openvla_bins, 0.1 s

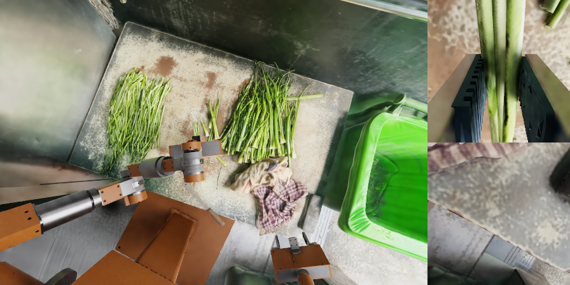R 281 351 766, 13 -20 97, 96 -22 -18, 88. L -55 39 785, 0 11 99, 99 -11 2, 16. Camera 840, 0 -10 -99

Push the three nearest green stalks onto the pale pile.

128 128 128 128 128 128 255 114 120 124 128 128 131 40
